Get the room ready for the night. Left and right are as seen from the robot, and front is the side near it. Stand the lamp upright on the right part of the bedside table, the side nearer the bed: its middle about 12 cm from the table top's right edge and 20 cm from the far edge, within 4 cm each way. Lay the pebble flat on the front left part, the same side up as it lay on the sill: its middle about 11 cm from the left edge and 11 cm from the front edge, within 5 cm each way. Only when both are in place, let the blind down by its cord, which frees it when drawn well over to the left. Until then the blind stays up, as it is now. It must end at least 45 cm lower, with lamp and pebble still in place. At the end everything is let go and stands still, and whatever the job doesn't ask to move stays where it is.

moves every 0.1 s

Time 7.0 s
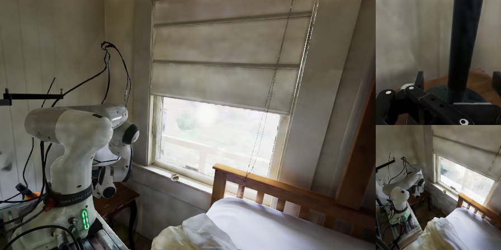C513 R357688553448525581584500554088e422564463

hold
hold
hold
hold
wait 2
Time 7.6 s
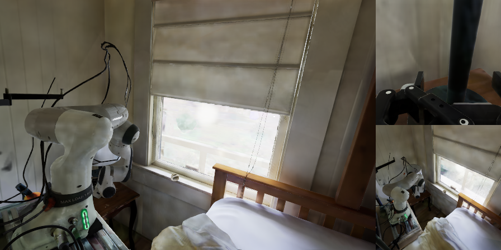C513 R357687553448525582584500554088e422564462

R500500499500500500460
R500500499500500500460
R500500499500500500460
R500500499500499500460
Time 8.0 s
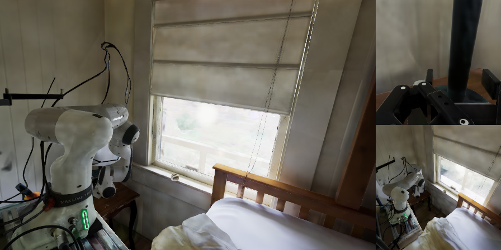C513 R357687553448525582584500554062e422564462

R500500499500499500460
R499500499500499500460
R499499499500499500460
R499499499500499500462
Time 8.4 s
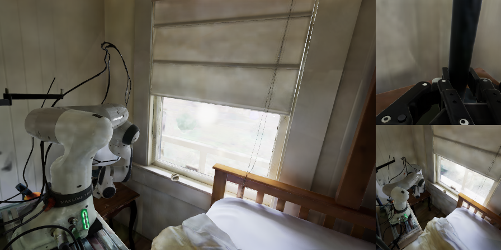C513 R357687553448525582584500554029e422564462

R499499499500499500472
R500499500500500500474
R500499500500500500474
R500499500500500500474
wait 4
R500495500
R500491500
R501485499
R503478497
R510476491e507469505
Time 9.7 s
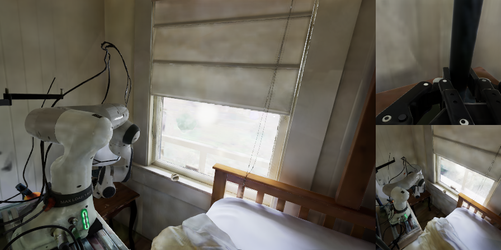C513 R358687552448526581584501554027e423563463

R517475486e510466505
R525475481
R532475477503500501490
R537475475504501502490
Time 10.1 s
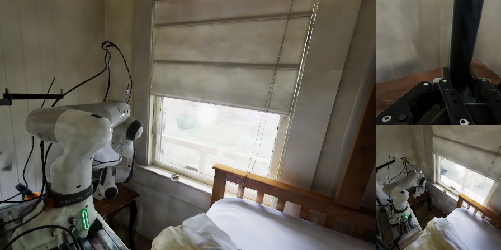C513 R363687545447528580584501555027e426559463

R540475473504501502490
R537475476504501502490
R533475479504501502490
R526477484505500502490
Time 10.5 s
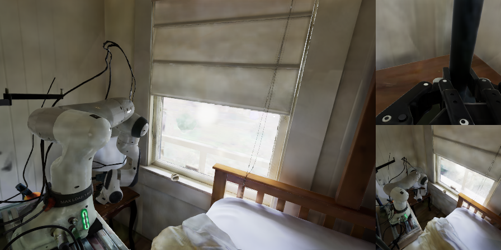C513 R373687537448529580584501554027e433555463

R519479489505500502490
R512482495505500502490
R508486499505500502490
R505489502505500502490
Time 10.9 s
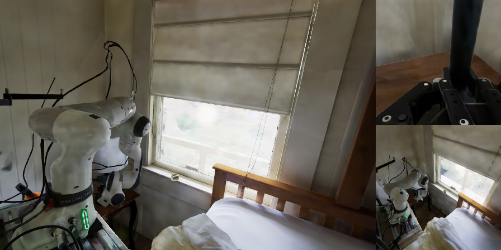C513 R376687534448528580584501554027e435554462

R504493503505500502490
R504496503505500502490
R504498504504500502490e491504501
R504500504504500502490e490505501
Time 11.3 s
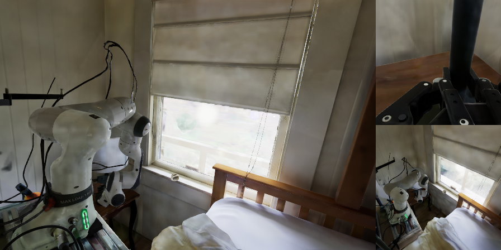C513 R376687533447528580584501555027e435555462

R504502504504500501490
R504502504504501501490
R504502504503501501490
R504502504503501501490
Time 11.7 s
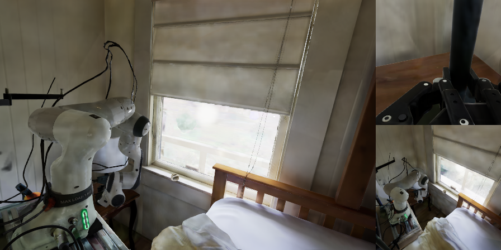C513 R376687533447527580584501555027e434555462

R504502504503501501490
R504502504503501501490
R504502504503501501490
R504502504
R504502504
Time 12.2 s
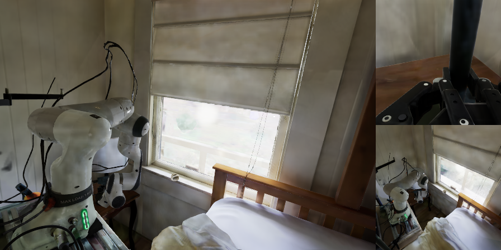C513 R376687533446524581583500555027e433556462

R504502504
R504502504
R504502504
R504502504
R504502504
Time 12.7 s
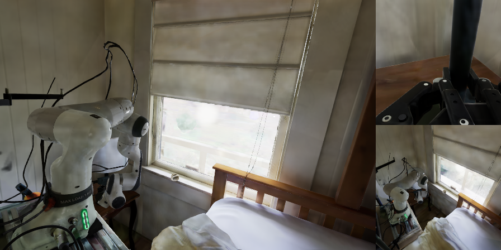C513 R376687533446524581583500555027e433556463

R502501502499501500540
R500501499499500500540
R500501499499500500540
R498500497499500500540
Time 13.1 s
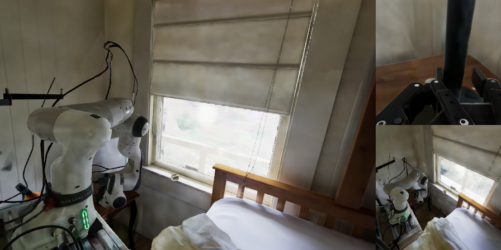C513 R378688534447524581584499555048e433556462

R497500494499499501540
R498500492500499502536
R506500484501498503527
R513501477501497504518
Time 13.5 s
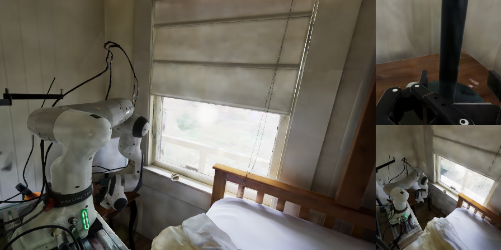C513 R381689532447524582584499555084e434557462

R526499466498493502509
R537496458494490500500e520479498
R549487458489486493500e517453500
R556476461484482486500
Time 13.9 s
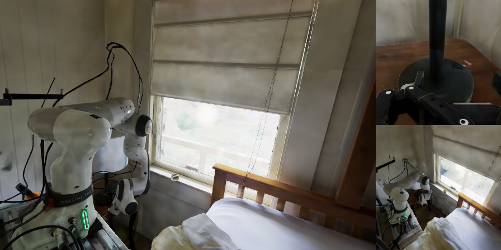C513 R392693524442527577580499560088e437556462

R553464469482479480500
R548458475480478475500
R540455480482477472500
R534456480484476470500
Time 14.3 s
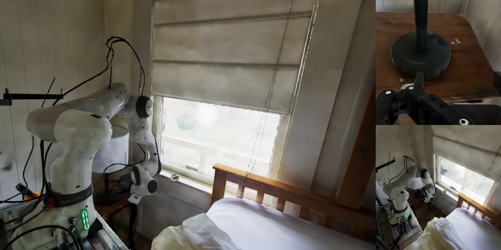C513 R414684520438554558564492576088e435535462

R531460481488476469500
R532465481491476469500
R534469482494475470500
R536472483496475470500
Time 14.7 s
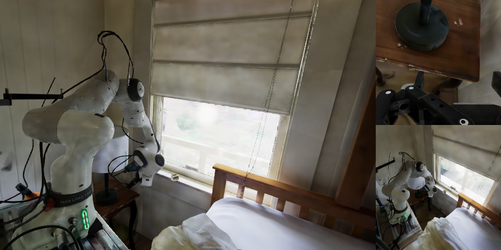C513 R426675520447575540540481590088e425520461

R537475486498474471500
R537476488500473471500e485470489
R537477490502472472500e488474489
R537477492503471472500
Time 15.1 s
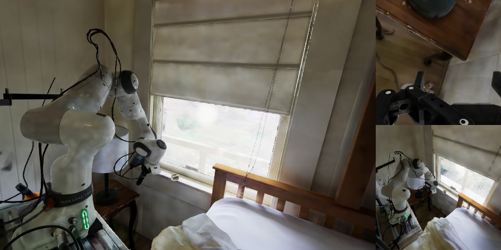C513 R438668521463588529511473596088e419513459

R539478494504470472500
R539478495504469473500
R539479497504468473500
R540480499504468474500
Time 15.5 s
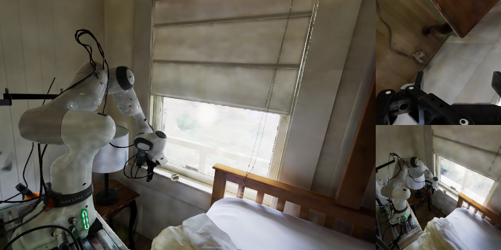C513 R449663523478594526482470594088e415511458

R541480502505467474500
R542480505505467474500
R544480508506467474500
R546480511506467474500
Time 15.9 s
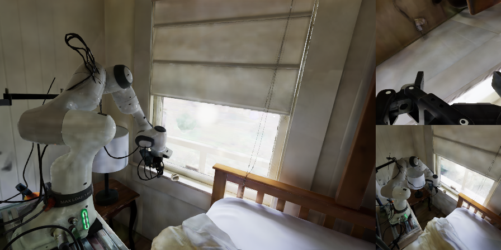C513 R464657527497596528445475580088e414510457

R549480513506467474500
R551480515506468474500e525498499
R550482514505471476500e529500500
R548485513505474478500
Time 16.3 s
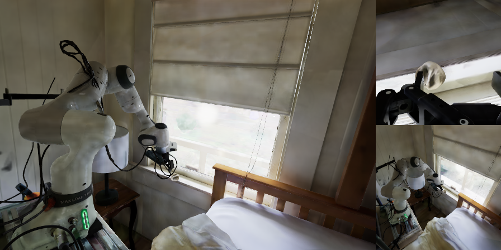C513 R479651532511593534420488559088e417510457

R539488511504479483500
R531491509503484485500
R519495505501489490500
R509499501500493493500
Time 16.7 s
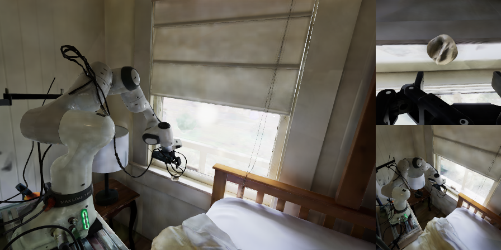C513 R488647536517590540412496547088e422511457

R503503498499495495500
R502504496499496496500
R502504496499497496500
R503504495499497496500
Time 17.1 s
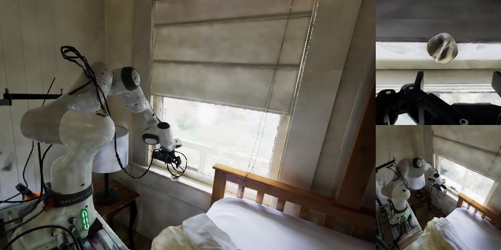C513 R488647536518590540411498545088e422511457

R503503496499498497500
R502502498
R502501499
hold
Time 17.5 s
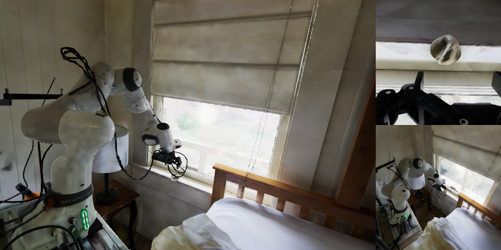C513 R488648535519590539410500544088e424511457

hold
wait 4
R502509503
R504519506
R508535511
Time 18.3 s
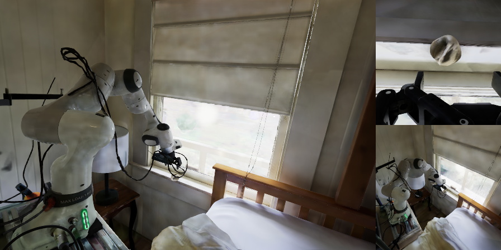C513 R488650536519590539410500543088e424514458

R512548514
R515556517
R516560519
R514550518
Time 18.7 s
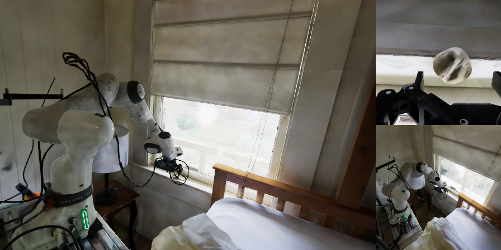C513 R491662538520590538410501543088e426524462

R510539518
R506523515
R502510513
R501503510
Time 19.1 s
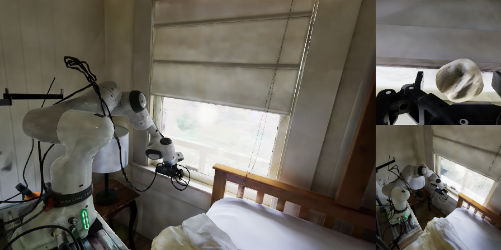C513 R494672541520590539410502543088e428535464

R500499507
R500499504
R500500502
hold
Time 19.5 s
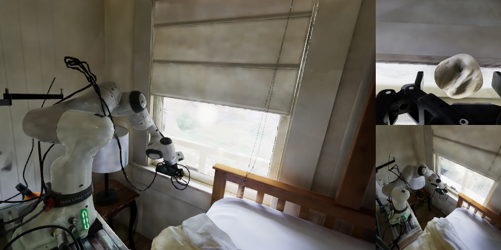C513 R494671542521590539410501544088e428536464

hold
hold
hold
hold
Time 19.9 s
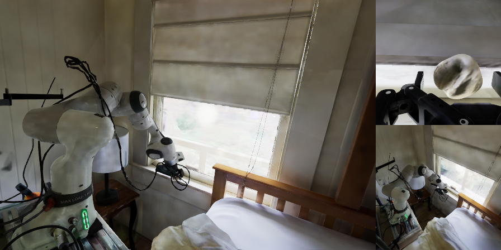C513 R494671542519590540410500544088e428536464

hold
hold
hold
hold
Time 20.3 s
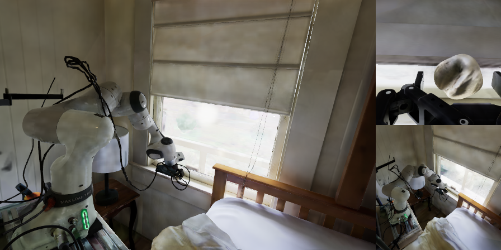C513 R494672542519590539410500544088e428536464

R500500500500500500460
R500500500500500500460
R500500500500500500460
R500500500500500500460
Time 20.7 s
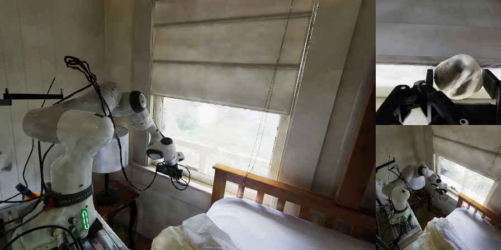C513 R494672542519590539410500544064e428536464

R499500500500500500460
R499500500500500500460
R499500500500500500460
R499500500500500500460
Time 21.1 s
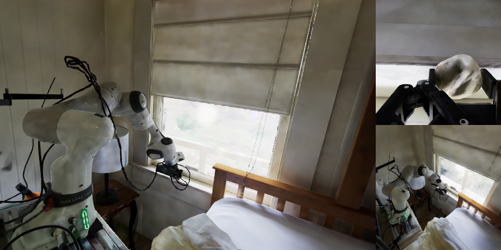C513 R494672542519590539410500544061e428535464

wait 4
R499491497
R498483494498500500490
R493466486496498501490
R488449477493497502490
R478433460490495502490
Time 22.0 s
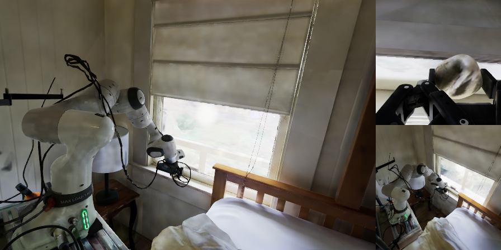C513 R494666541519591536409503541061e425530463

R469422445487494503490
R459423428484493502490
R452428416483492501490
R445440407484490499490e460410449
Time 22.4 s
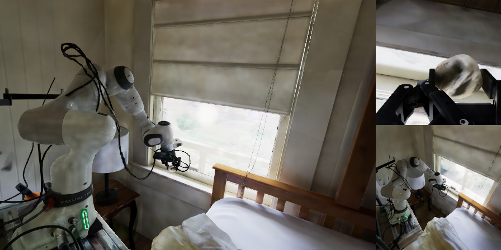C513 R487647527520595524406511533061e413510457

R441449403485488496490e463418444
R437460403487484494490
R437464407489481491490
R432471413491476489490
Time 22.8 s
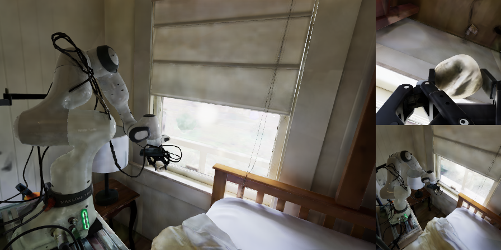C513 R471638502524596512404522515061e400494445

R429476419492472488490
R425482428494468488490
R424486435495465488490
R422490445496464490490
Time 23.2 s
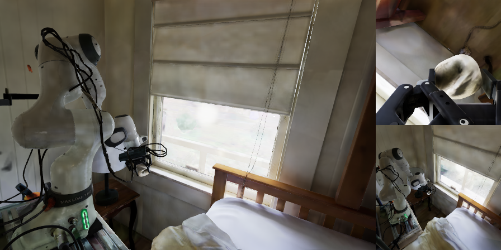C513 R451636484532594511406534489061e388486433

R419493453498463491490
R415497466501467494490
R413500475503472497490e477493467
R412503486507482503490
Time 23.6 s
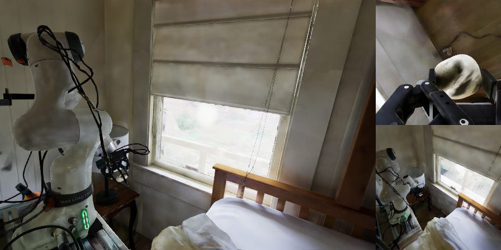C513 R425639472535592519419539457061e377485424

R412505494509491507490
R414508502510500512490e492502494
R415511509510506515490
R415515517509510517490
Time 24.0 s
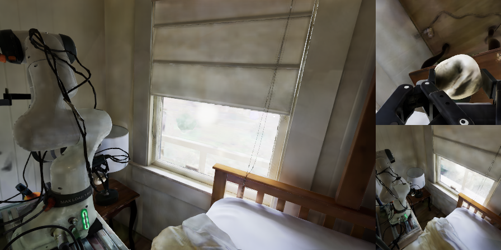C513 R394644470522594527416533457061e371487420

R415520521508513518490
R417526526506515518490
R418531529505515519490
R420537532504515518490
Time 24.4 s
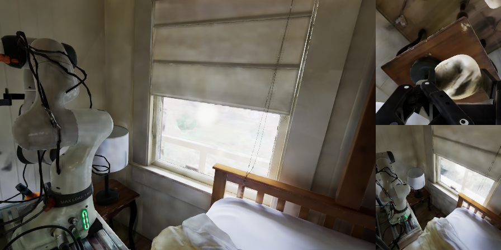C513 R367651474508596528406517470061e369493425

R422542534503515518490e492548542
R427549539503514517490
R430554543503513516490
R438560550505511514490
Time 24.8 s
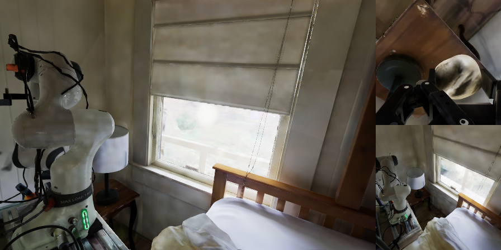C513 R346665483496596528401501483061e366507436

R443564556506509512490
R453568563509505508490e484588524
R460571567510503506490
R469572571512499503490
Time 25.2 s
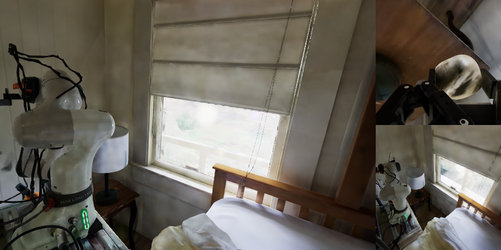C513 R334684498491594532401494488061e363529443

R476573574513495501490
R482567569511493499490
R485562562510491498490
R487550551508491498490
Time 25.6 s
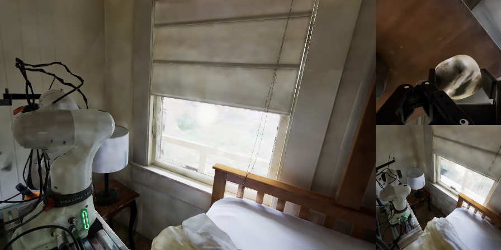C513 R332701513491592539401497483061e361552443

R487541542506491499490
R488530532504493500490
R489523526503494500490
R491515520502496500490
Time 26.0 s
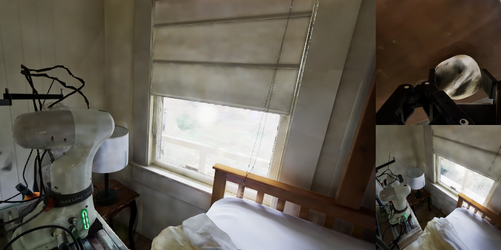C513 R332712522490591541403500476061e363568441

R492510515502497500490
R492504511
R493501508
R495499506
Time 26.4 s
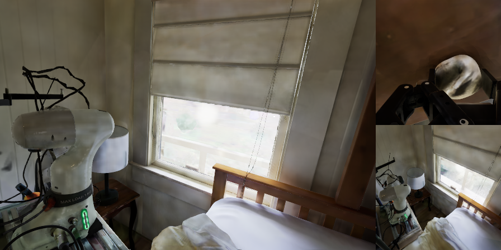C513 R330715525489590542403501474061e363572440

R496499504
R497499504
R498499503
R499499502
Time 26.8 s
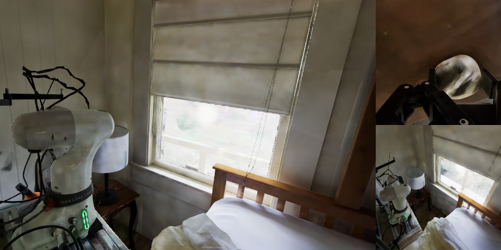C513 R330715525489590542404500474061e364573439

hold
hold
hold
R500500500500500500527
